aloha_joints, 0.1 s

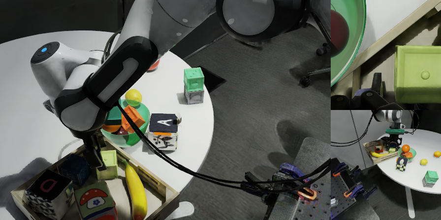R joints -4 49 12 -90 -21 126 -18, 634 42 60, -19 -15 -97, -61 79 -1, 76. Camera 149 545 830, 38 -64 -66, -86 -51 0
[-0.067, 0.858, 0.207, -1.579, -0.365, 2.197, -0.314, 0.86]

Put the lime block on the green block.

[-0.066, 0.874, 0.201, -1.592, -0.372, 2.224, -0.307, 0.87]
